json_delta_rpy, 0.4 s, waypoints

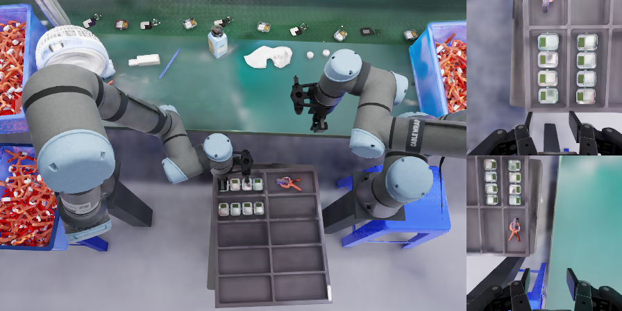R 206 -236 134, 0 1 -100, 100 7 0, 55. L 58 45 -45, 0 -3 -100, -100 -7 0, 54. Camera -266 11 1134, 32 0 -95, 4 -100 1

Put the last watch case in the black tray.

{"right": {"rotation": {"roll": 0.1, "pitch": 0.0, "yaw": 0.0}, "grip": 0.62}, "left": {"position": {"x": -0.2, "y": 0.5, "z": 15.0}, "rotation": {"roll": -0.1, "pitch": 0.1, "yaw": 0.0}}}
